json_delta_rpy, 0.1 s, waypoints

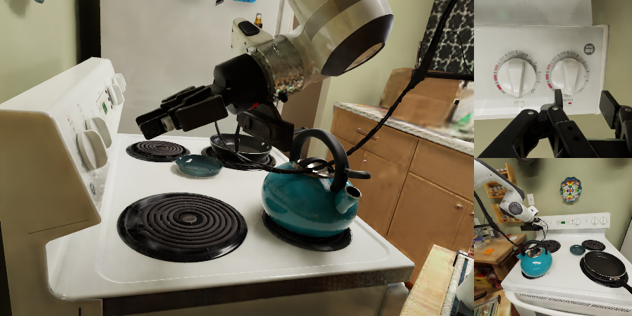R 457 565 258, 38 81 -45, -89 45 6, 44. Camera 111 807 370, 58 -74 -33, -75 -65 13

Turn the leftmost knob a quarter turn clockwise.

{"arm": {"position": {"x": 2.1, "y": -3.2, "z": -2.8}, "rotation": {"roll": -0.9, "pitch": -0.1, "yaw": -0.7}}}
